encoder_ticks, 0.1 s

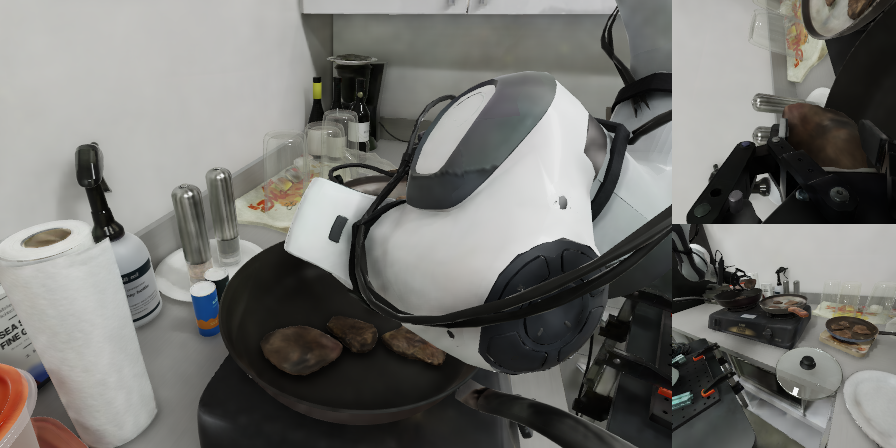R joints 7 34 48 -119 -100 93 35, 545 326 240, 81 -46 -35, -42 -3 -91, 64. Camera 257 649 481, 56 -68 -48, -77 -64 1
2133,2430,2593,696,905,3106,2452,64

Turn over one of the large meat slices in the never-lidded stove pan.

2172,2484,2583,787,967,3026,2713,24
